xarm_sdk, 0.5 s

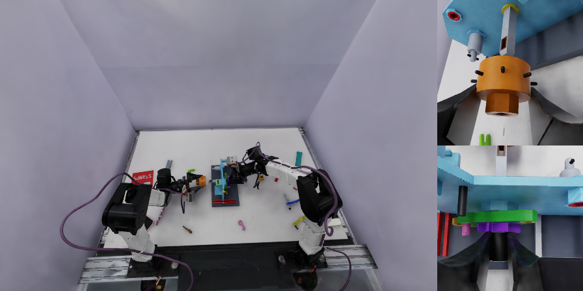R 342 -33 83, -3 85 -53, 100 1 -4, 20. L 345 120 73, 20 -96 -19, -71 -1 -71, 54. Camera -55 41 878, 62 -2 -79, -4 -100 0
right.set_servo_cartesian([342.2, -32.6, 82.6, -175.5, -58.1, 86.7])
right.set_gripper_position(177)
left.set_servo_cartesian([344.6, 120.4, 72.8, -105.0, -43.0, -158.1])
left.set_gripper_position(481)

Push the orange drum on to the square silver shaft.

right.set_servo_cartesian([341.3, -26.3, 83.9, -183.1, -56.5, 94.0])
right.set_gripper_position(62)
left.set_servo_cartesian([342.9, 117.0, 77.5, -104.1, -42.7, -159.8])
left.set_gripper_position(372)
